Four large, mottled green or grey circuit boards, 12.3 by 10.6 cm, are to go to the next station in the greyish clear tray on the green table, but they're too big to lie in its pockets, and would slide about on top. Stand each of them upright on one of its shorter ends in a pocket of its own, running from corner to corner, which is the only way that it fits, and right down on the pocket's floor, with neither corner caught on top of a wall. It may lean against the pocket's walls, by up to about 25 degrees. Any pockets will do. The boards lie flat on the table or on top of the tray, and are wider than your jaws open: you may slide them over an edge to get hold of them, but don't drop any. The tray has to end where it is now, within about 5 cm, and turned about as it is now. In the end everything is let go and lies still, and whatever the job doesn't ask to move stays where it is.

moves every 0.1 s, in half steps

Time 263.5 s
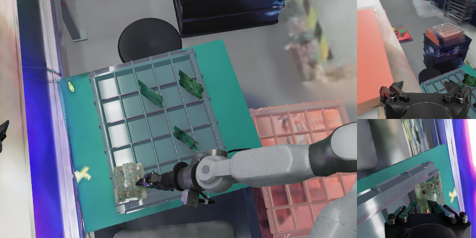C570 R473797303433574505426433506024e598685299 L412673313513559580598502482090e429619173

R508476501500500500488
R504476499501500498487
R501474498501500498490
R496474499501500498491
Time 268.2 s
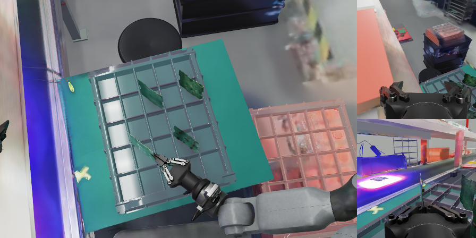C570 R480778324423519561562500579004e618718280 L412673313513559580598502482090e429619173

R503514499
R503514499
R502514501
R500510500
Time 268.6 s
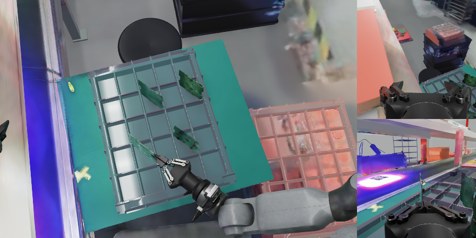C570 R481780324423520561562500579004e618719280 L412673313513559580598502482090e429619173

R501510498
R501510498
R502514501
R502514501
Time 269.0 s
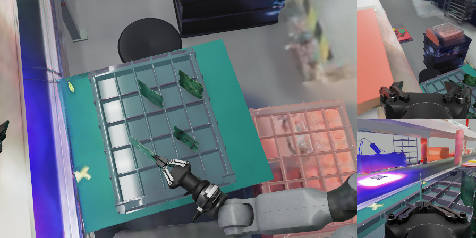C570 R481781324423519561562500579004e617720280 L412673313513559580598502482090e429619173

R500514500
R501514498
R501512498
R500512500
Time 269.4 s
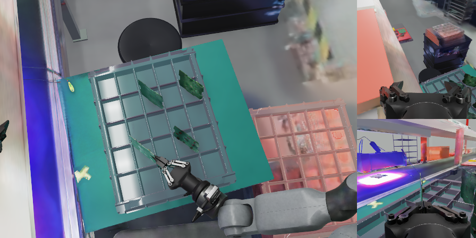C570 R481783324423520561562500579004e617720281 L412673313513559580598502482090e429619173

R500510500
R500510500
R503510499
R503510499
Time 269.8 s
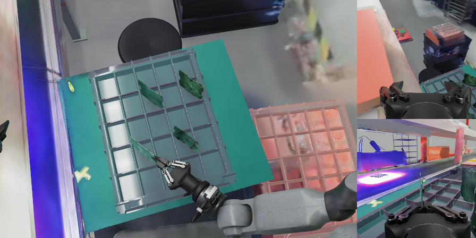C570 R481785324423519561562500579004e616721281 L412673313513559580598502482090e429619173

R502508501
R500504500
hold
hold
R503502499500498500514
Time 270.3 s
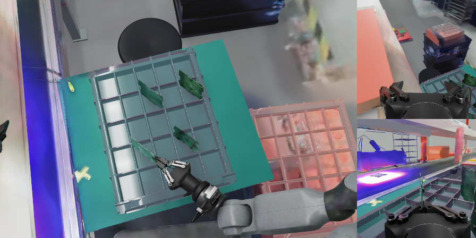C570 R480785324423520560562500579004e616721281 L412673313513559580598502482090e429619173

R503500499500498500514
R512492496500500500516
R516482489500500500508
R534460473
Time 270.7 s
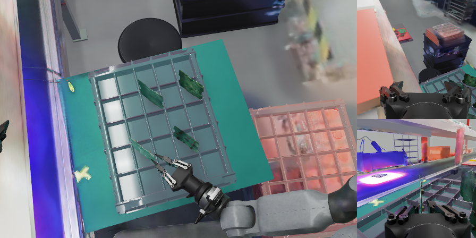C570 R483783322422520560561500579021e619719278 L412673313513559580598502482090e429619173

R548444463
R547432461500500500513
R538426460500502500513
R543426445500502500520
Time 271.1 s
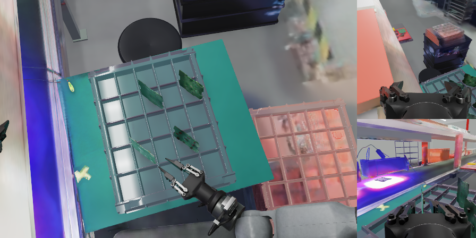C570 R491769313423520560561499579034e629711268 L412673313513559580598502482090e429619173

R555434428499500502514
R540466454499500502508
R520492492
hold
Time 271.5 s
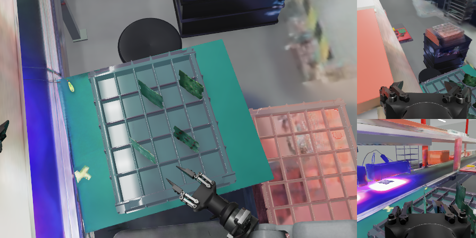C570 R497763306422519560561500579044e636706257 L412673313513559580598502482090e429619173

hold
hold
hold
hold
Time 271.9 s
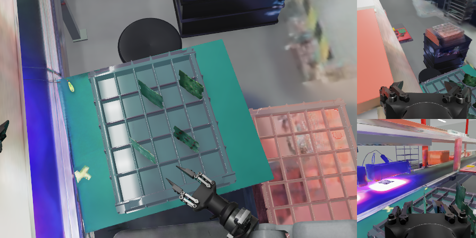C570 R497763306422519560561500579044e636706257 L412673313513559580598502482090e429619173

hold
hold
hold
hold
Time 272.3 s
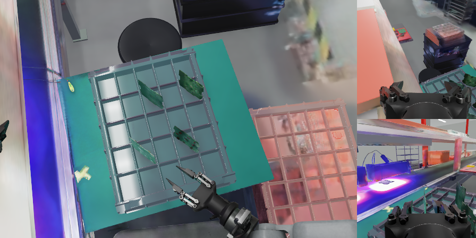C570 R497763306422519560561500579044e636706257 L412673313513559580598502482090e429619173

hold
hold
hold
hold
